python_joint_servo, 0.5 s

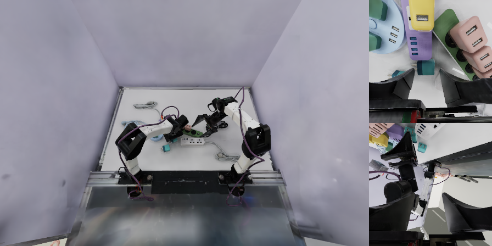R joints 19 97 82 -76 -45 71, 226 -72 206, -26 66 -70, -82 -53 -20, 68. L joints -46 104 69 -47 -23 -73, 264 83 41, 37 18 -91, 47 -88 1, 66. Camera -167 11 944, 52 -1 -86, -1 -100 0
right.servo_j([0.337, 1.701, 1.434, -1.328, -0.792, 1.243])
right.gripper.move(0.068)
left.servo_j([-0.805, 1.817, 1.200, -0.815, -0.396, -1.272])
left.gripper.move(0.066)

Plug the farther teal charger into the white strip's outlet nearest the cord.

right.gripper.move(0.069)
left.servo_j([-0.802, 1.843, 1.203, -0.808, -0.388, -1.260])
